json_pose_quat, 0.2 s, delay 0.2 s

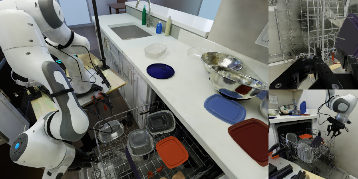R 533 -190 -148, 9 39 -92, 27 88 40, 36. Camera 833 -186 517, -57 49 -66, 65 76 0
{"arm": {"position": [0.533, -0.190, -0.148], "rotation": [0.016, 0.141, 0.968, 0.205], "gripper": 0.036}}

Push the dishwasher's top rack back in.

{"arm": {"position": [0.521, -0.209, -0.235], "rotation": [0.025, 0.132, 0.973, 0.190], "gripper": 0.035}}
